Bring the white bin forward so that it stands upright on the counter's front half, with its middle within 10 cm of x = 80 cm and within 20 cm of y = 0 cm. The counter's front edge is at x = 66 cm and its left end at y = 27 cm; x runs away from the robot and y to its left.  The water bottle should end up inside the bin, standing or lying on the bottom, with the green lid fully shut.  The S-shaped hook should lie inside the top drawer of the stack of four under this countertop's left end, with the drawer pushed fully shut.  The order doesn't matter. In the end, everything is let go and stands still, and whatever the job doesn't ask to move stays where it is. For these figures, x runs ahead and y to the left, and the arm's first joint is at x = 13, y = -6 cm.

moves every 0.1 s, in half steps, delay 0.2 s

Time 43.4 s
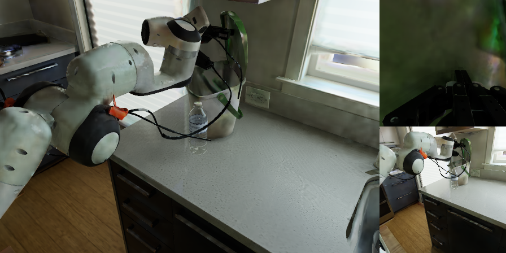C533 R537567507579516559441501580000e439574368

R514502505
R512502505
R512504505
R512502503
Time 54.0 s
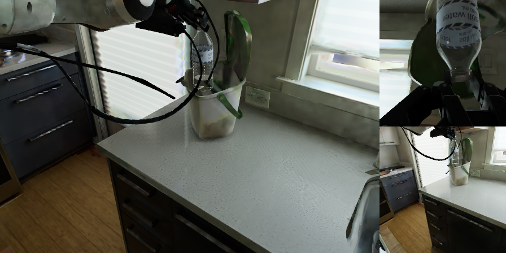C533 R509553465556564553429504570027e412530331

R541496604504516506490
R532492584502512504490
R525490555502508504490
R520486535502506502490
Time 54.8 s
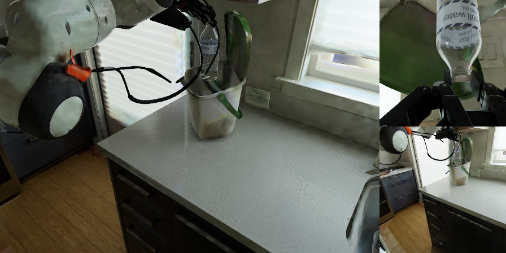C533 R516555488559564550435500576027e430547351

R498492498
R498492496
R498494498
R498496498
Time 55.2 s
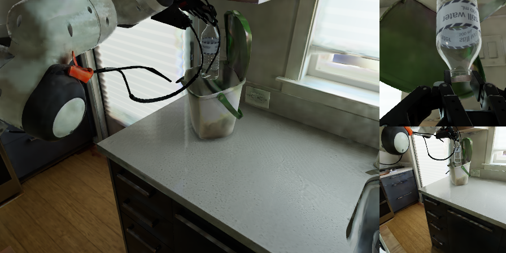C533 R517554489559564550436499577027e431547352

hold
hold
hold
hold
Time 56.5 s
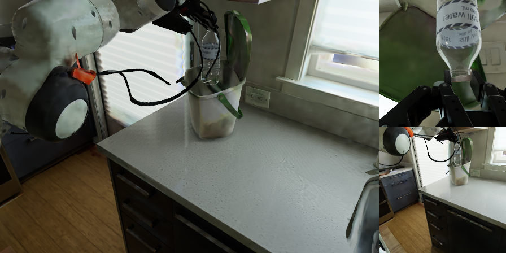C533 R518562490559565548437501577027e431549353

R507658520
R501646514
R496626508
R492612502
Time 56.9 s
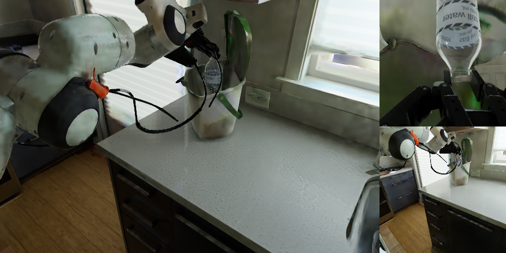C533 R521587494559565547437502578027e435554356

R490584499
R488562495e492496504
R488538495e490492499
R486522495
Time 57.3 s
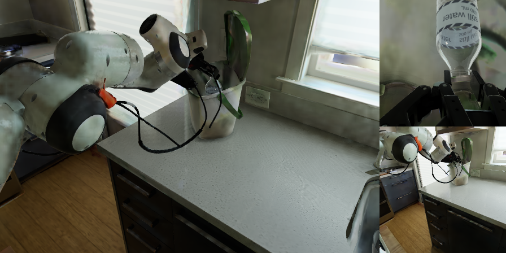C533 R522605495560565547437502578027e437557358

R486510495
R486506493
R488504493
R488504493
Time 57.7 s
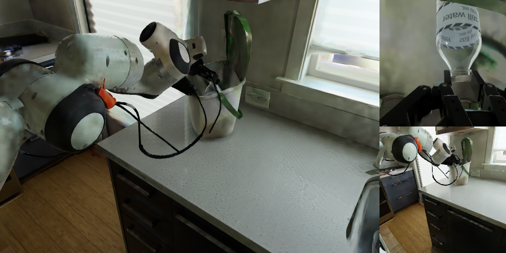C533 R522608495560565547437502578027e436558359

R486504493
R486504493
R488502491
R491500489
R493500490
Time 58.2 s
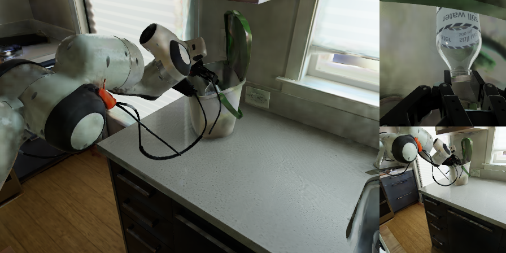C533 R521609496560564549436501577027e436558359

R494500492
R496500494
hold
hold
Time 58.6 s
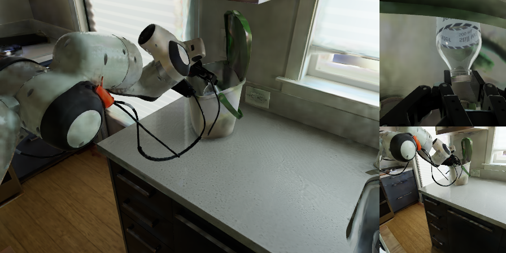C533 R520609495559564549436500577027e436556358

hold
hold
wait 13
R504500502500500500526
R504500502500500500526
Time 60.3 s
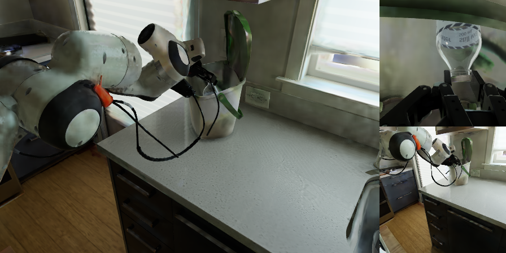C533 R520609494559564549436500577027e435556357

R502500502500500500526
R502502502500500500520
R490484491500500500512
R479464483
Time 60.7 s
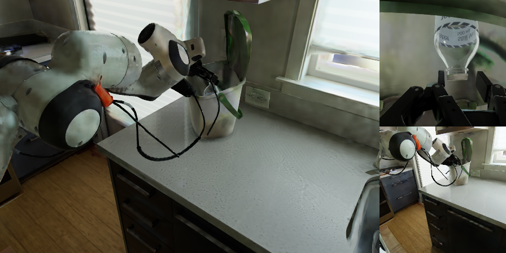C533 R520608494559564549436500577045e435556357

R467448472500506504500
R460438460502512506500
R455456448505536520500
R453476439510560535500
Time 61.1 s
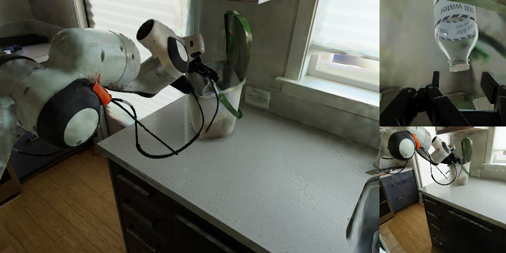C533 R519603495558563551436497577053e435554356

R449492435518582547500
R447498437523594555500
R449496439527602558500
R457490442529606558500
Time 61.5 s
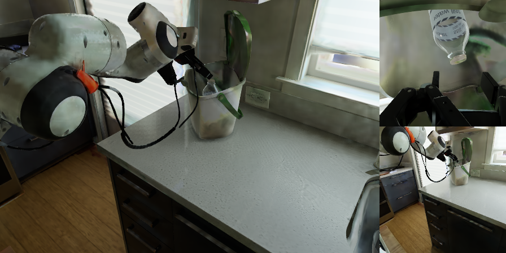C533 R513599490558571540461482590053e430549355

R463488446529608556500
R467488448529608556500
R466492454529608556500
R468496462529606556500
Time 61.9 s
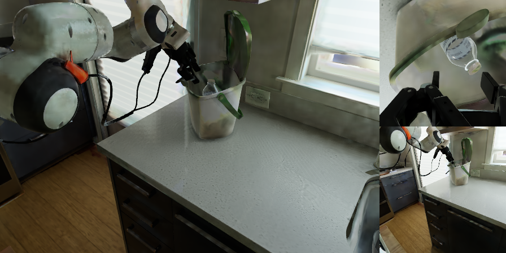C533 R505599482549584523517465592053e426548356

R471508476525598549491
R473518487522588545491e501526528
R476524495518574537493
R478526499514564531500
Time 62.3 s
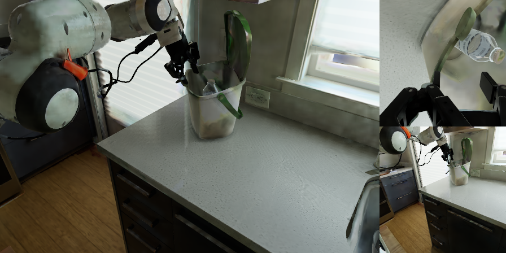C533 R500598476532593516567466566048e426549358

R482520499509550522500
R486514497505540518500
R492508496503530512500
R494504496502524508500
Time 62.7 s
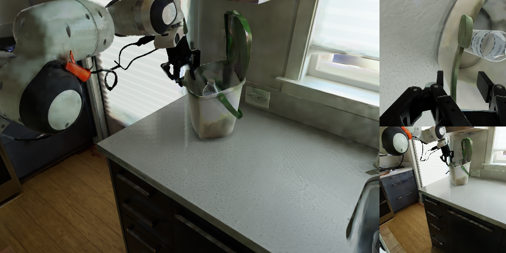C533 R496602477521596517587474543044e427551359

R498502494500518504500
R500500492498516502500
R500500492496512502500
R500500492496512502500
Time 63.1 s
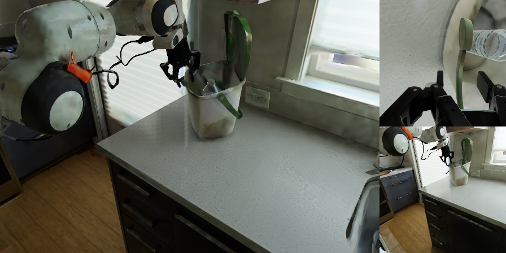C533 R495603477518597518590477536044e427552360

R500500494498508500500
R500500498498506500500
hold
hold
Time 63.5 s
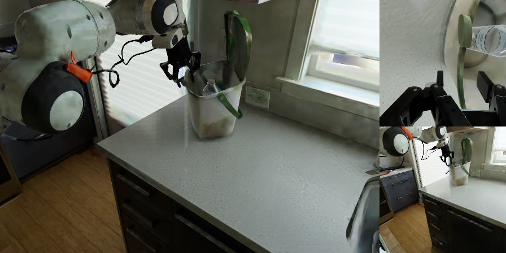C533 R495603476518597516592477532044e427552360

hold
hold
hold
hold
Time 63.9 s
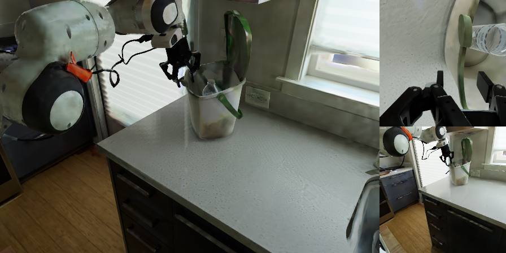C533 R495603476518597515592478531044e427552361

hold
R510516501
R520530503500496500500
R524542507
R525548511
R523544515
R523538519504496496500
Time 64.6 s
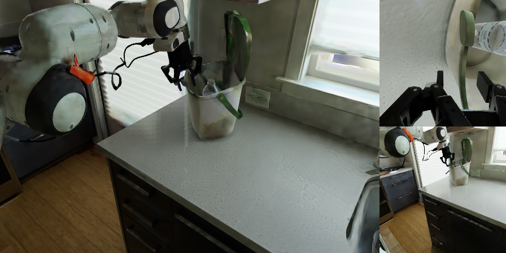C533 R497607476518598513593479531044e428554361

R519526517504494496500
R517518515504494496500
R515506513504494496460
R513500511504494496460
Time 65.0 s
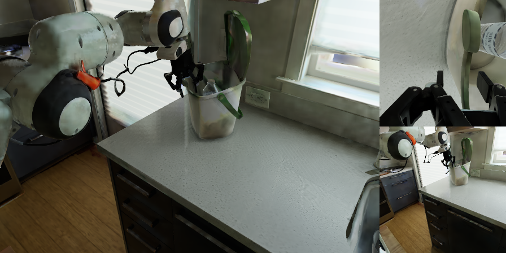C533 R498613477517598513593480531044e429556363

R514498509504494494460
R512498509504494494467
R512498509504494496475
R510500505502496496484
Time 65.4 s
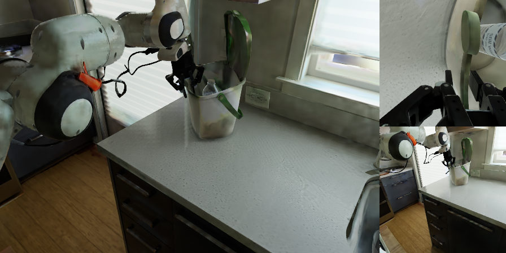C533 R499614478517598514593480531020e429557363

R508502502502498498489
R506502502502498498489
R500502492502494498489
R497502482500492498490
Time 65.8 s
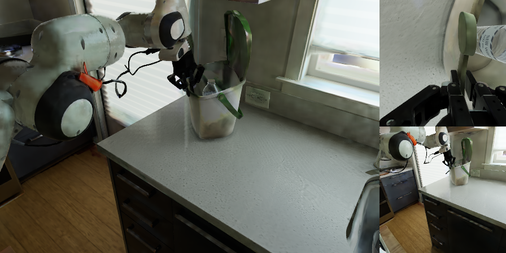C533 R499613478518597515592478532010e430557363

R486502455500482500490
R474502431498476500490
R463500406496470502490
R452500387494466504490
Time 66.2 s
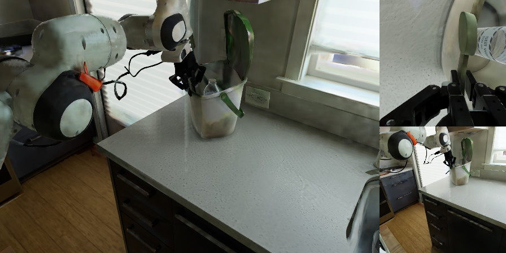C533 R501613478518597518590476538010e430555361

R443500375494464504490
R439500371494464504490
R435498370496464504490
R433498370496464504490
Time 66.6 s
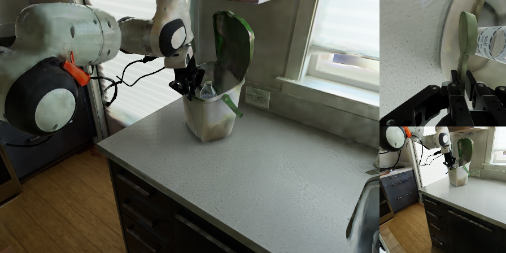C533 R500613469516596521581475553010e428545351

R435498372496464502490
R437496374496464502490
R438496379496464502490
R438494381498464502490
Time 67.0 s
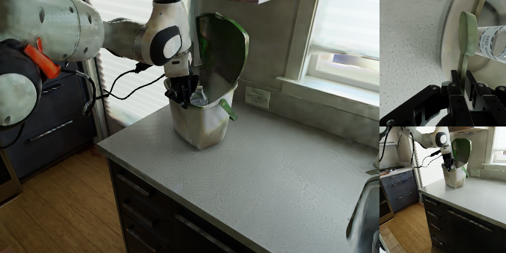C533 R495613455511597523569476569010e421536340

R442494391498466502490
R445494399498470502490
R450494415500476500490
R456494430500480500490
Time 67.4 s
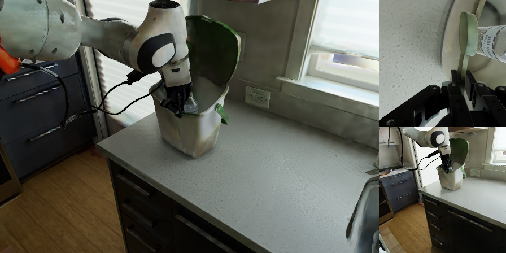C533 R490613441506597524554477581010e413530332

R463494446500486502490
R468492456500490502490
R474492469
R477492475
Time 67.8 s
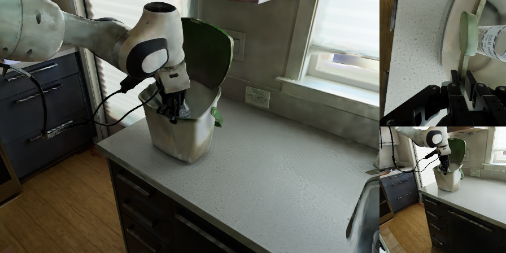C533 R487613433504597524545477586010e407527328

R479492481
R479492483
R479492483
R479492483
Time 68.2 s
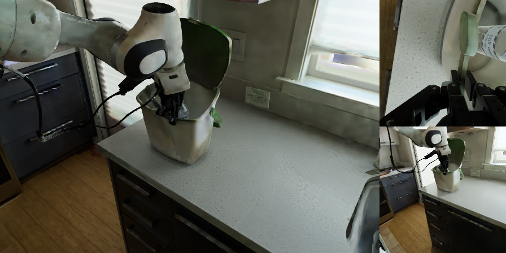C533 R486613432504597524544477587010e406527327

R481492485
R485492489
R490492493
R496494498
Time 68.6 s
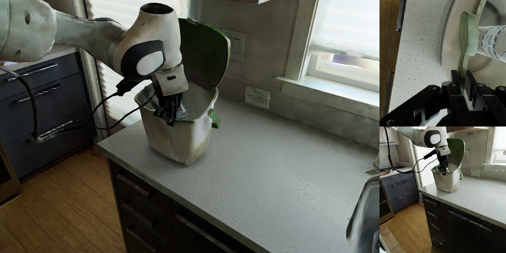C533 R485613430503597524544477587010e405527326

R500494500
R502494502
R504494502
R504494504
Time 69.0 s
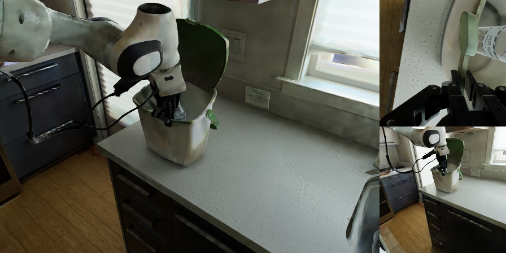C533 R483613429503597524544477587010e403526325

R504496504
R504496504
R504496506
R504496506500500500540
R504496506500500500540
R504498506500502500540
R502504502500502500540
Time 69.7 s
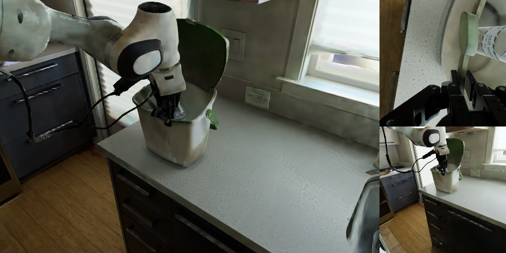C533 R483613429502597524544478587010e403526325

R498486496500502500537
R497464490498502502529
R496420508502502498521
R495384526508504494513
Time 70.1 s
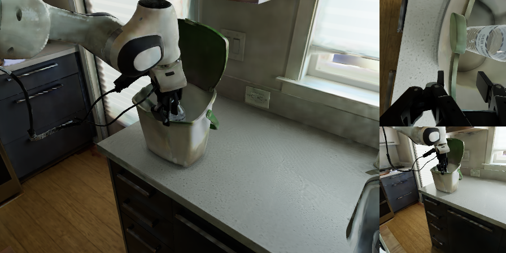C533 R484610430503597525544477587047e403526325

R493364558513506489505
R488360579515508487500
R487366595517508487500
R493372602515510485500
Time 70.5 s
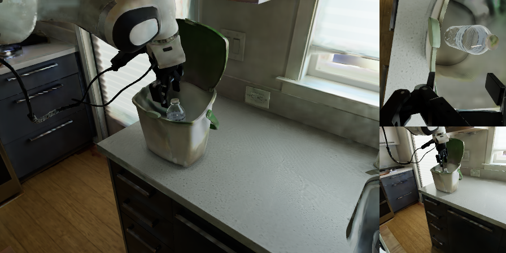C533 R485592435507595530543470585064e401526324

R500376604515510485500
R506380610515510485500
R510382615517510487500
R512382619517510487500
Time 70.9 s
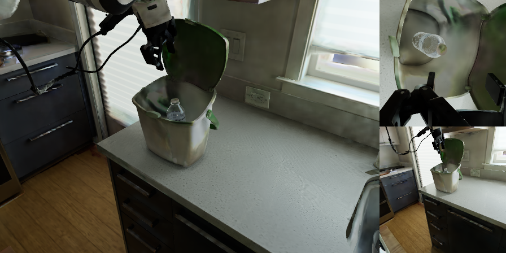C533 R482569448517591539542458580064e401526326

R522400619515508489500
R532420618512508493500
R544456610510506497500
R555486605508506500500
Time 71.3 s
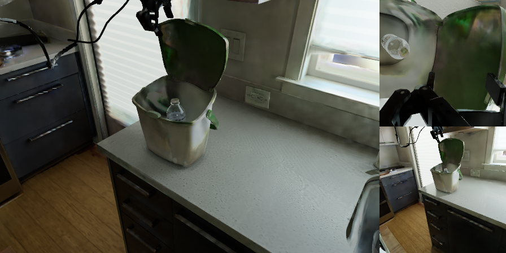C533 R481549462526585546540447575064e407529332

R553508589504504502500
R548518575
R535518558
R524514543
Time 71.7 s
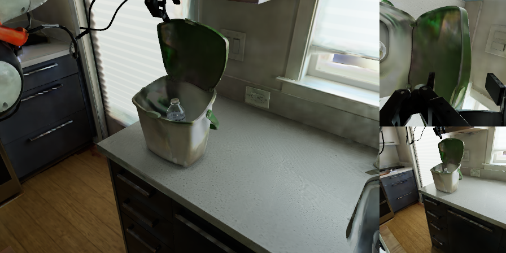C533 R487544473528583548540445573064e416535342

R514510531
R509508522
R505510518
R503512516
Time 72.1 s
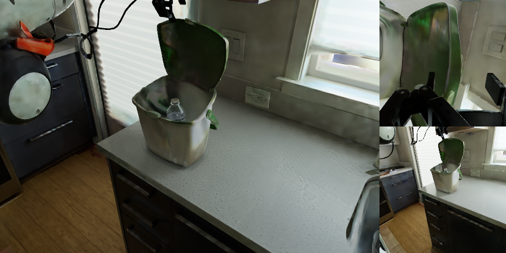C533 R490545478527583549540444573064e421540348

R503516514
R503516514
R503516512
R501510510
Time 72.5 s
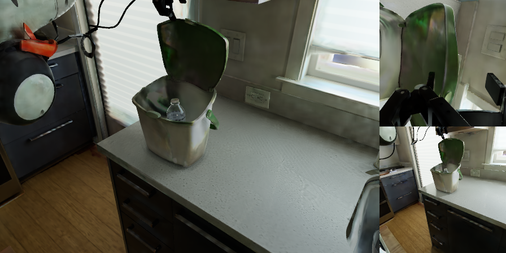C533 R490545479527583549541444572064e421541349

R502504504
hold
R500496498
hold
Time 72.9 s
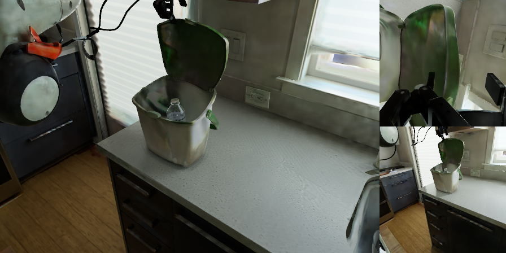C533 R491547480527583548542445572064e422542351

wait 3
R500520502
R502538506498500502500
R503558510496500502500
R505570514496500502500
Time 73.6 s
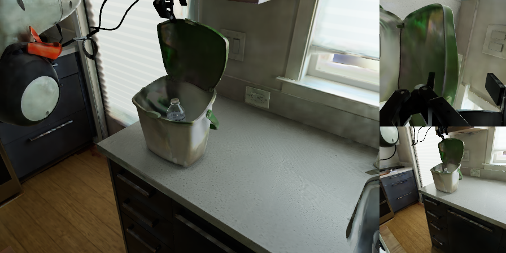C533 R491547480527583548542445572064e422542351

R498564500
R491552483
R472542458
R453532433500498500500
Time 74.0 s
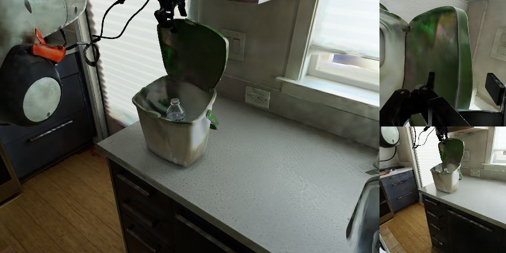C533 R491556482526585546542447574064e422542350

R434530414
R427532402
R426548394504496494500
R428562392509496490500
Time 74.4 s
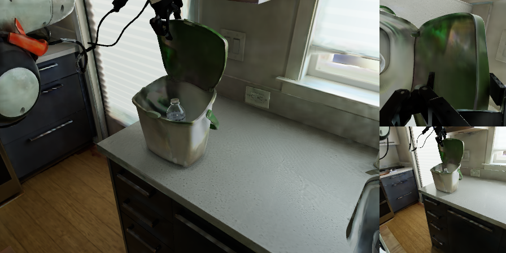C533 R486559478525585547542447574064e417536343

R434584388517498485500
R440598383521500483500
R450612383525502481500
R458620382525502479500
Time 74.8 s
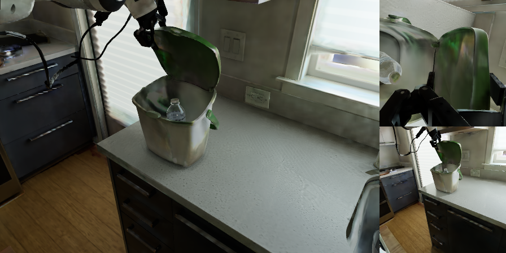C533 R475565470525581553539441571064e404528331

R470618392525504479500
R473612404523504481500
R482598421521502483500
R487586435519502485500
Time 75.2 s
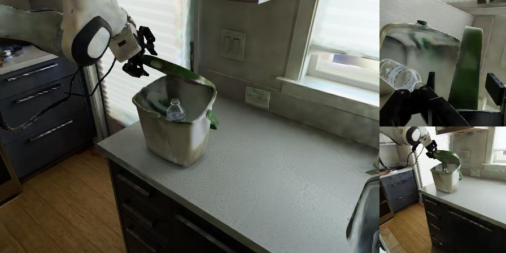C533 R468582460530572563534430563064e391525321

R497568448515502487500
R500556458511502491500
R502546464506502492500
R504538468504502494500
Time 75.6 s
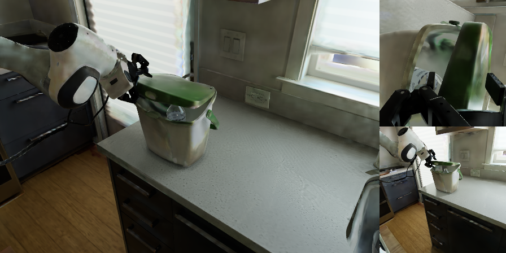C533 R465595454534565568531424557064e389524318

R496526458502502494500
R489514445502502494500
R482492431498502496520
R474470417492500500520
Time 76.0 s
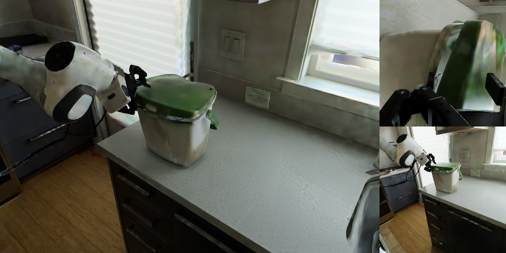C533 R463603450534563569530423556064e391524316

R469444408486500503518
R467430402479502509509
R471436410480502507500
R478448423482504505500
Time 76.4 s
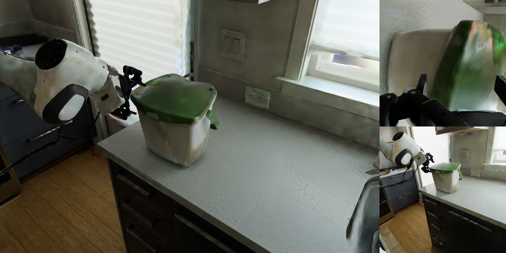C533 R460600444533567567531426559083e385524310

R485468443488504503500
R494482458490504501500
R499494472494504502500
R505500478
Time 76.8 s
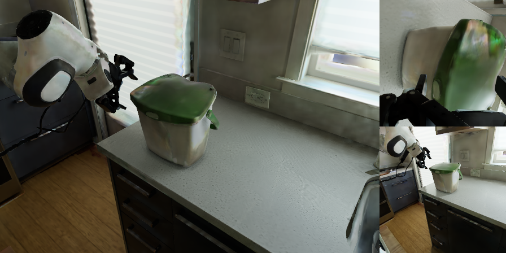C533 R456592435530573562533431565084e375526301

R505500482
R505500484
R505498484
R505498484
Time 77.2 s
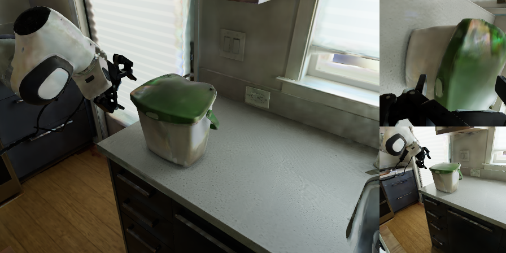C533 R455592434530574560534433566084e373527300

R505498486
R503498490
R500498492
R498502496
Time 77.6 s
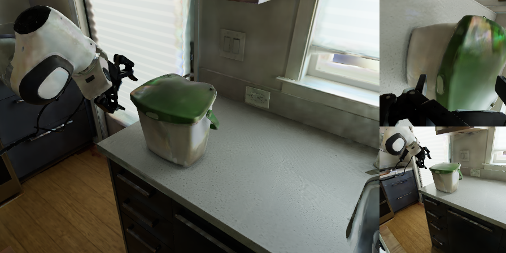C533 R456592433530574560535433566084e373527300

R498502498
hold
hold
hold
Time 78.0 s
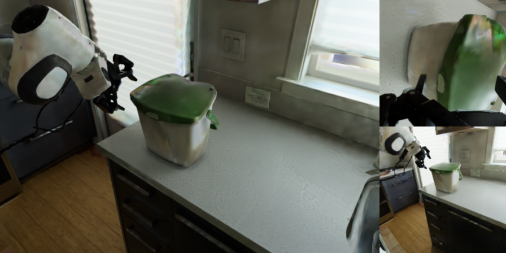C533 R456592432531574559535433566084e372527299

hold
hold
hold
hold
